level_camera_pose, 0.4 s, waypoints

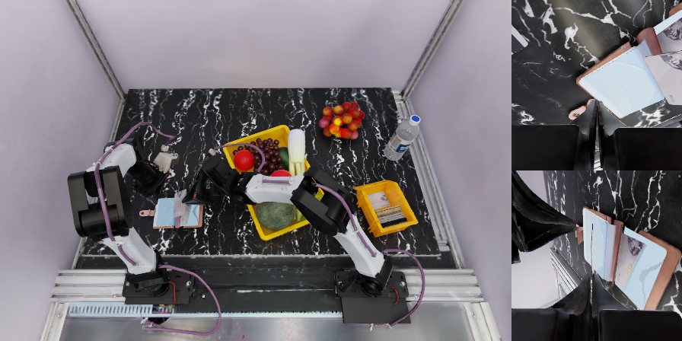R -227 895 419, -81 55 22, 57 82 6, 0. L -337 924 431, 20 98 2, 83 -15 -53, 0. Camera 963, -1 86 50, 100 1 0
R443724355419555522557582506000 L416731358520598502583485447000

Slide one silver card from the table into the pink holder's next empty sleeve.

R443727353419556520557582504000 L415732357519598502583485446000
